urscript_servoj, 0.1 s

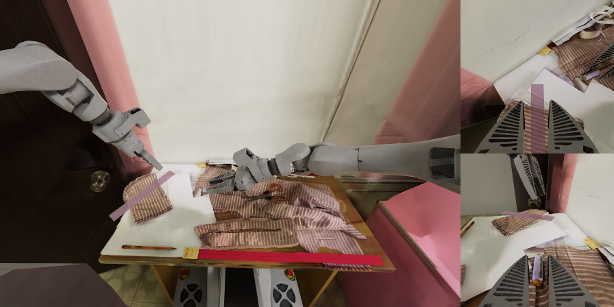R joints -17 -46 -100 -90 58 -1 28, 271 100 41, 15 85 -50, 99 -17 0, 36. L joints -4 76 88 -105 -70 65 -22, 308 312 117, 32 -25 -92, -61 -79 0, 48. Base. Camera -231 26 549, 81 1 -58, 0 -100 0
servoj([-0.2973, -0.7949, -1.7402, -1.5634, 1.0080, -0.0148, 0.4822]) # right
rq_move(178) # right
servoj([-0.0770, 1.3309, 1.5437, -1.8318, -1.2207, 1.1391, -0.3811]) # left
rq_move(152) # left
set_base([0.000, 0.000, 0.0000])

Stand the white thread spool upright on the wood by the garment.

servoj([-0.2991, -0.7949, -1.7402, -1.5633, 1.0080, -0.0148, 0.4775]) # right
rq_move(177) # right
servoj([-0.0781, 1.3310, 1.5456, -1.8317, -1.2219, 1.1384, -0.3811]) # left
rq_move(148) # left
set_base([0.000, 0.000, 0.0001])
